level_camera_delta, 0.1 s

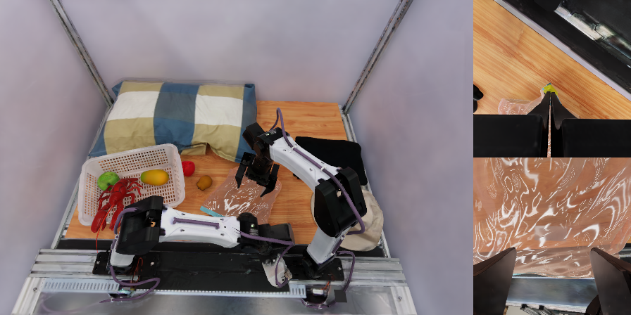R 69 798 388, -15 99 2, 94 15 -31, 80. L 127 837 223, 40 91 7, -82 40 -41, 0. Camera 919, 2 84 54, 100 -2 0

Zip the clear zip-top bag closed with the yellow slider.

R501511503500500499499 L504510502500500499500
